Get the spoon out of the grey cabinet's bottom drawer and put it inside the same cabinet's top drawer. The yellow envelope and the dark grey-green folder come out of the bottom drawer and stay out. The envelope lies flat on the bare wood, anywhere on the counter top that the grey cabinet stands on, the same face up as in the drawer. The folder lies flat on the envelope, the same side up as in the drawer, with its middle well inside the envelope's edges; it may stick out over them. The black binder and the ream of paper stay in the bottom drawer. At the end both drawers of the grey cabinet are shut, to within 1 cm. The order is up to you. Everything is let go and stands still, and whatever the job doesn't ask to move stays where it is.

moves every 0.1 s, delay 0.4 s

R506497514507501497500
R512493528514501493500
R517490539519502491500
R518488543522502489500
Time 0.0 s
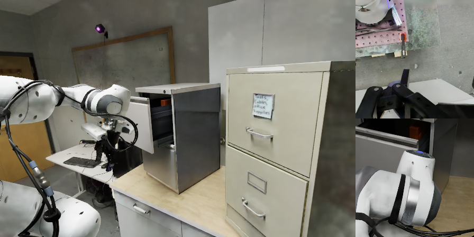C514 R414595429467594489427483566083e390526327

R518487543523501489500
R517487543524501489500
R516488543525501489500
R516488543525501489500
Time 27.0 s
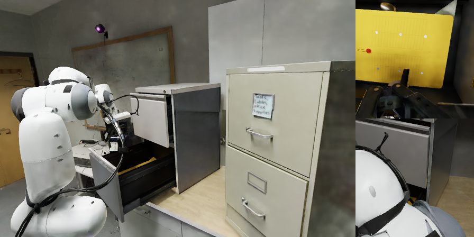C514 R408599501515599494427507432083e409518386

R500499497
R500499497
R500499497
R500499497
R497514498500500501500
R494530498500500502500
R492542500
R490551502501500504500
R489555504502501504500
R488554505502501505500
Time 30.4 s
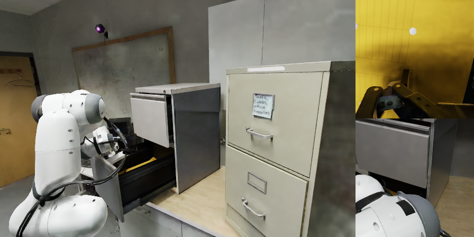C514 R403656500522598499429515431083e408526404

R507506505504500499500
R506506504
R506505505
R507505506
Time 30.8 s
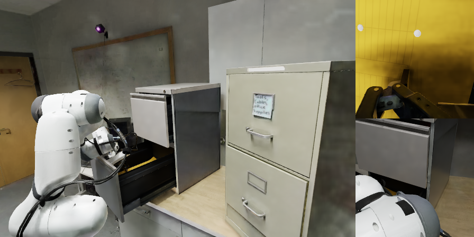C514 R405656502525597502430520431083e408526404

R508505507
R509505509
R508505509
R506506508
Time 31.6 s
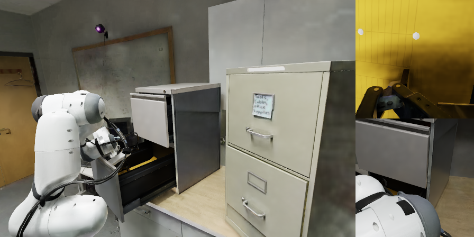C514 R408656503526597504430522432083e408526404

R504505507
R503504505
R502502505
R502501504
R502501504
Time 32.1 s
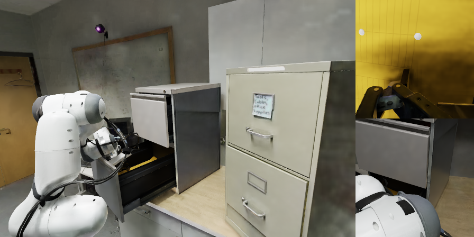C514 R408657503526597505430522432083e408526404

R502500503
R501500503
R501500502
hold
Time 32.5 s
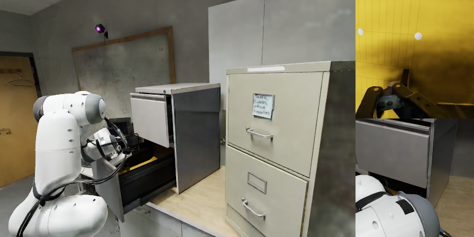C514 R408658504525597505430522432083e408527405

hold
hold
hold
R499498500
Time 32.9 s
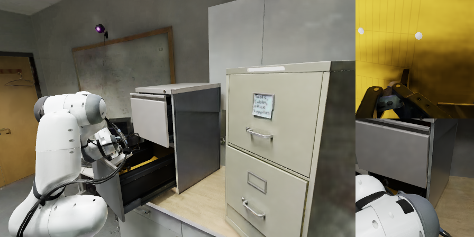C514 R409658505525597505430522432083e408527405

R500497501
R501493501
R502491502
R503485502
R504480502
R506471503
R507464502
R509455502500501499500
R510449501
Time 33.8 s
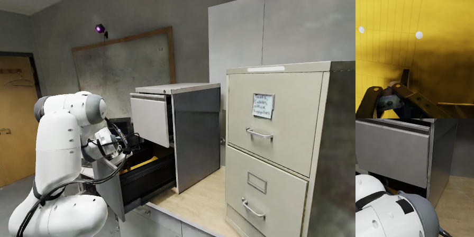C514 R409657506525597506431522431083e408527405

R511444501501501498500
R512442501502501497500
R511441501504501495500
R512440501505500493500
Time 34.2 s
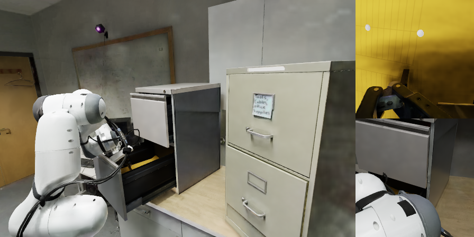C514 R411651509527596507432524431083e408526403

R511441499507500490492
R511442499510499487492
R509448497513500484479
R509454495514500483485
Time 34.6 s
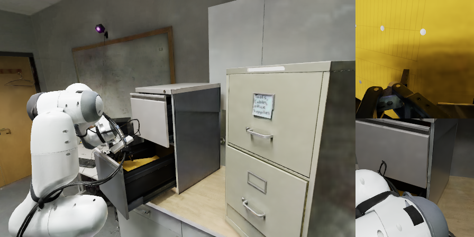C514 R414636512530595511433529432083e409523398

R506465491515500482473
R504474486516500482483
R503483483517500483470
R501488482517499483478
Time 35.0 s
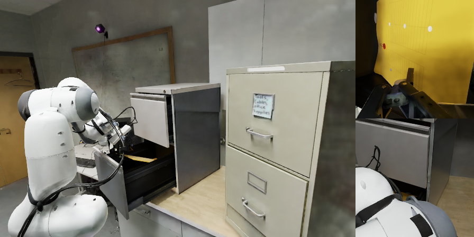C514 R418619518542587524441547434067e408520392

R499492481513500489460
R498495481508501495467
R498495481504502499470
R499493482502502500478
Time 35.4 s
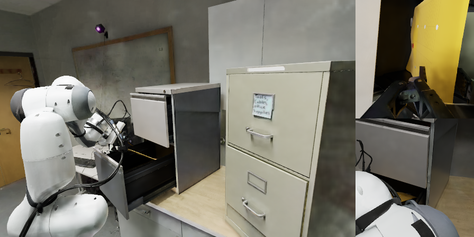C514 R420611520558572539455568442038e407519388

R499493483502502500487
R499494483502502500492
R500494484502502500493
R501495487501501500494
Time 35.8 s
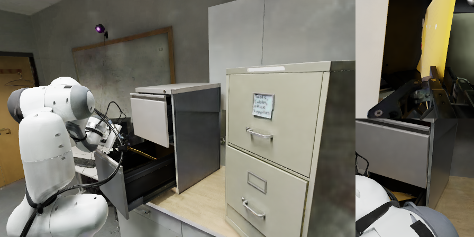C514 R420611520562564545461575447011e407518387

R502497492500501499494
R503499496
R502500500
R501501503
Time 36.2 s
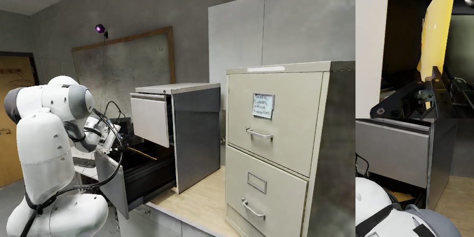C514 R419610517562564546460576448006e407518384

R500501504
R500501504
R499501504
R499501504
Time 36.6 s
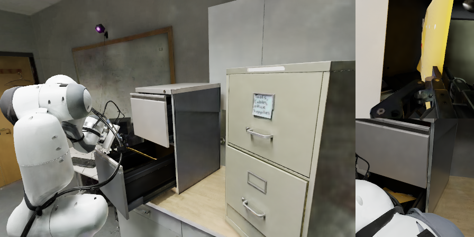C514 R420609515563564545460576448006e407517382

R499501504
R500501504
R500500504
R500500504
R500500503
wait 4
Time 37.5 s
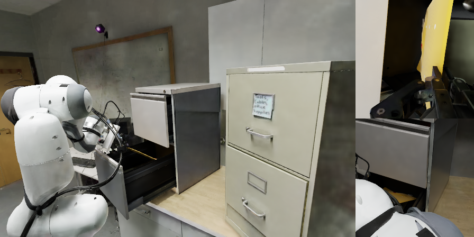C514 R420610515563564545460576448006e407517382

hold
R496488496
R492477493
R486461488
R481450482
R479440476499500503495
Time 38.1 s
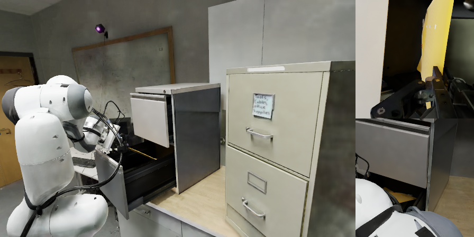C514 R420610516563563545460576449005e407517382

R478436471498500505495
R480435468497500507495
R483436466497500509495
R484437466497500510495
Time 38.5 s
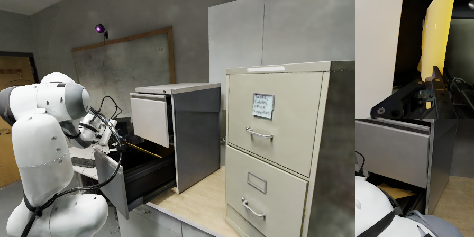C514 R417600515564562546461577449005e407516378

R485439467496500511495
R484440467496499512495
R483440469496499512495
R483440470496499512495
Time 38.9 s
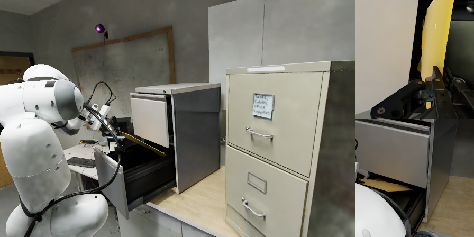C514 R412579508561566545457574449005e408515367

R483441471496499512495
R482441472496499513495
R482441473496499513495
R485460482497498510495
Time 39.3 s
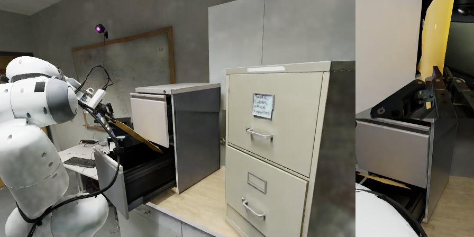C514 R408560500555572542449569448005e409515357

R488479490498498507495
R491496497498498504496
R492504499497498503495
R493505500497498503495
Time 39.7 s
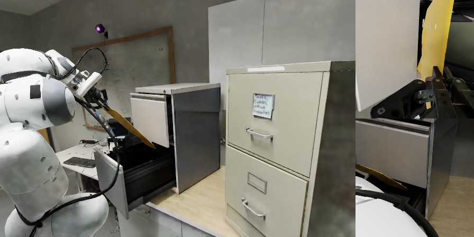C514 R405541491548578540442563448005e410515353

R493504500498498503496
R494502500499498503495
R496500500
hold
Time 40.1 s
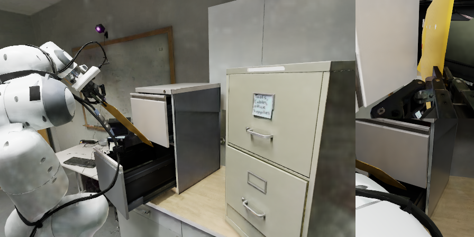C514 R404537489546579540441561447005e410515353

hold
hold
hold
hold
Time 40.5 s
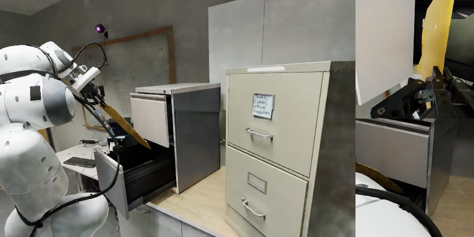C514 R402538489544581540440559446005e410515353

hold
hold
R507502488500500499495
R513504476501499498495
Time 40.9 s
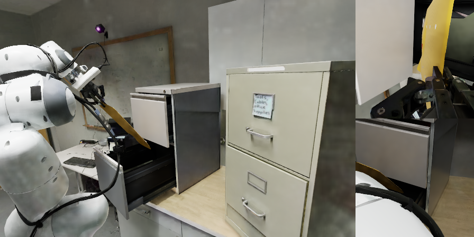C514 R402537489543581540440559445005e411515353

R520506463501499497496
R524508452502499497495
R525509449502498497495
R525510447503498496496
R525512447503498496495
R525513448503498495495
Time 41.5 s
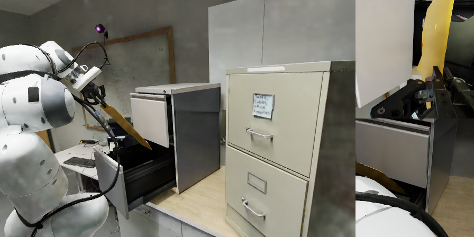C514 R405538485544581539441559445005e412516349

R521512460503498496496
R522512461504498495496
R523512460504498495496
R526512457504498494495
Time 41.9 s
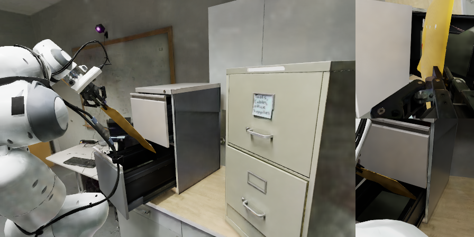C514 R411539472544580540442560445005e415520335

R522509466504498495496
R522509463504498494496
R524510461504498494496
R526511457503499494496
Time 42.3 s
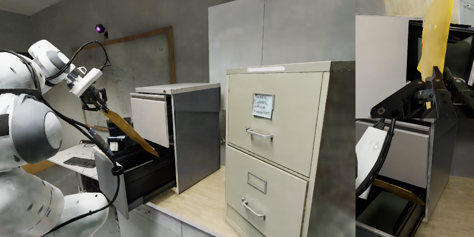C514 R417541461545579542444561444005e418525323

R523510464503499494496
R523510462503499494496
R524510460503499494496
R527511456503499493496
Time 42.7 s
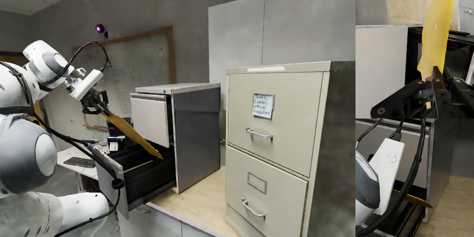C514 R422542451545578544446563444005e421532313

R523509464503500494496
R523510463504500494496
R524511461503500494496
R527511457503500493496
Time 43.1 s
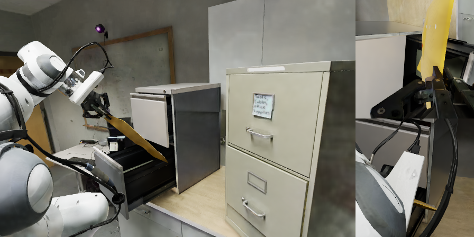C514 R427544440546576545448565444005e423541304

R523510466503500494496
R524510465504499494496
R526511463504499494496
R529512459503500494496
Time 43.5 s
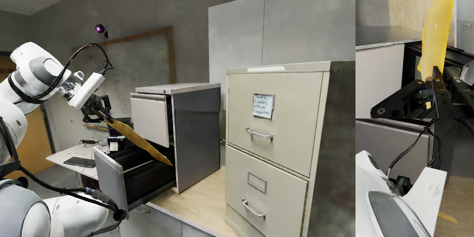C514 R432545429547575547450566444005e425552296

R524511468503500494496
R529515474504501494496e512550486
R536520480503501494496e512551489
R541524483503501494496
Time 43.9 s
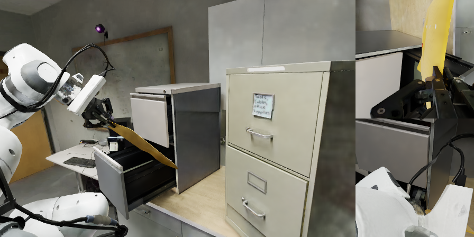C514 R438547419548573548453568444005e427564290

R542528497503501495496
R540529509502502496496
R538529519502502496496
R526520520502501496496e494508497
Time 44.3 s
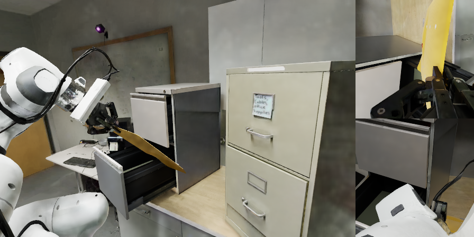C514 R446550411550571549454570445005e429576286

R524518524502502496496e490499498
R526517526502503495496
R533520529502504495496
R527517524501504496496
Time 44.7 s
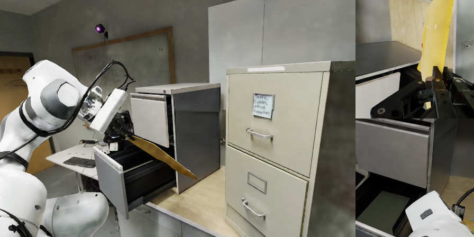C514 R457558412550572549454569445005e433583285

R526518526501504496496e481475501
R527517529501505496496e479468503
R532520531501506496496
R527517524500506496496
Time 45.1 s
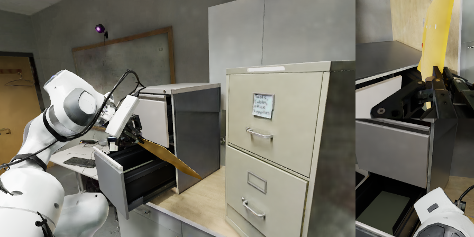C514 R464564419550571549454570445005e433582286

R527518526500506497496
R527518529501505497496
R531520533501505497496e497457517
R525515526501504497496e496464514
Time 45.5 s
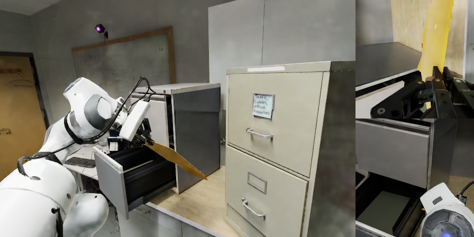C514 R471569426550571549454570445005e432576287

R526515527501504497496
R529514528501504497496
R533516532501504497496
R526512527501504498496
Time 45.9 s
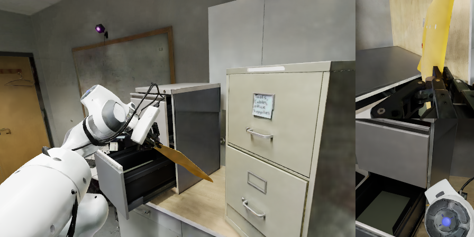C514 R478576434551572547452569446005e433567290

R525512530501503498496
R526513534501503497496
R529516538501503497496
R523512532501502498496
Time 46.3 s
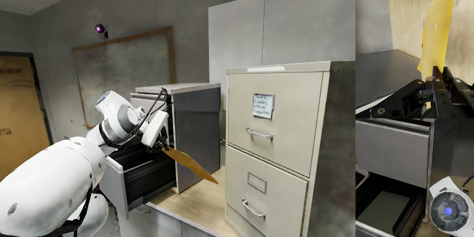C514 R486582440552572545451569446005e434558294

R523512533501502498496
R526512534502502497496
R529515537502502497496
R523512531502502497496
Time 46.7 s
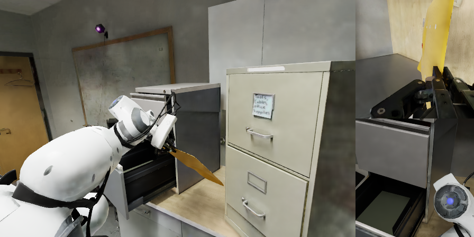C514 R493588447553573543450568447005e438550302

R522512533502502498496
R524513535502502498496
R527515538502502498496e510470550
R522511532502501497496e506475543
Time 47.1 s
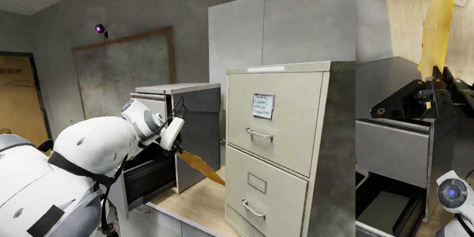C514 R501593455553574542448567447005e443543311

R523512533502501497496
R524513534502501497496
R527516537502501497496
R521512531502501497496
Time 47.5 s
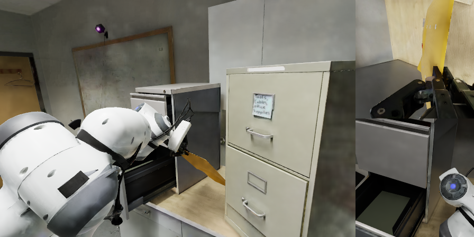C514 R508599462553574541447567448005e448537321

R521511533502501497496
R522512534502501497496
R526515537502501498496
R520511531502501498496
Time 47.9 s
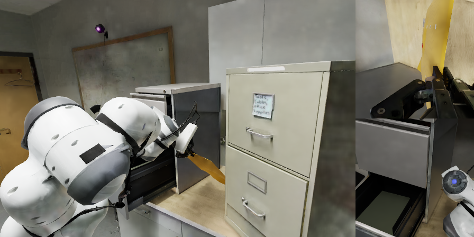C514 R515604470553575539446566448005e451532333

R519513531502501498496
R520517531503501498496
R521521531503500498496
R515518527503500498496
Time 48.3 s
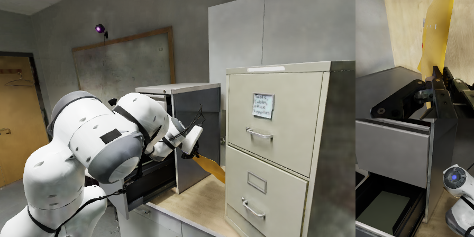C514 R522610478554575538445565448005e456531345

R509519523504499499496
R505519520504499500496
R503521517504498501496
R501520516504498501496
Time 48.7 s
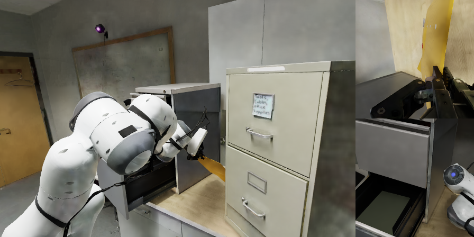C514 R529616484556575535445566448005e461532355

R500518515505498501496
R498515514505498501496
R497513514505499501496
R497511513504499502496
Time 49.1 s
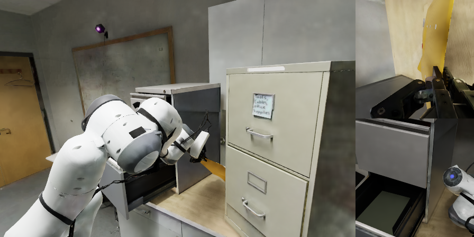C514 R533621487557574535446566448005e464535360

R497511513504499501496
R497511513504498501496
R496509512504498501496
R495506511504499501496
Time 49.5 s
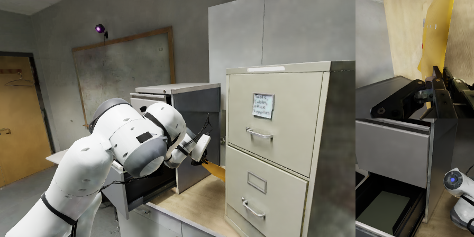C514 R534626488557574535445566449005e467538361

R494505510504499501496
R494505510503499501496
R494504509503499501496
R494504509503499501496
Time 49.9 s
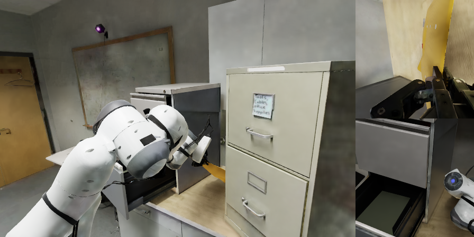C514 R535628489557574536446566449005e469539362

R494504508503499501496
R496503506
R497502503
R498501502
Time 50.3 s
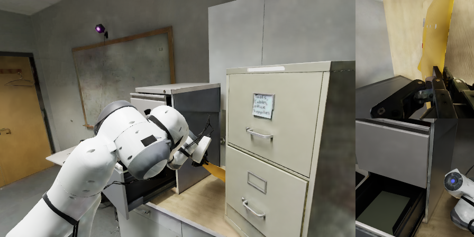C514 R535628490557574536446567449005e469540362

R499501500
hold
hold
hold
